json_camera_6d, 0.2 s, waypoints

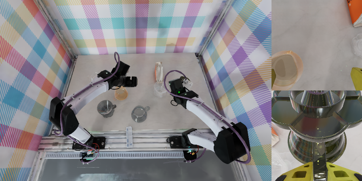R 285 8 835, 31 -17 94, 80 58 -16, 13. L -55 -56 814, 27 -2 96, 96 2 -27, 92. Camera 854, -1 -50 -87
{"right": {"position": [0.285, 0.008, 0.835], "rotation": [0.516, -0.795, -0.318, 0.799, 0.581, -0.157], "gripper": 0.013}, "left": {"position": [-0.055, -0.056, 0.814], "rotation": [0.016, -0.999, -0.029, 0.963, 0.023, -0.268], "gripper": 0.092}}

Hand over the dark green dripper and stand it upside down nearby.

{"right": {"position": [0.320, 0.006, 0.831], "rotation": [0.335, -0.805, -0.490, 0.792, 0.522, -0.316], "gripper": 0.000}, "left": {"position": [-0.095, -0.013, 0.842], "rotation": [0.338, -0.914, 0.225, 0.934, 0.296, -0.201], "gripper": 0.093}}
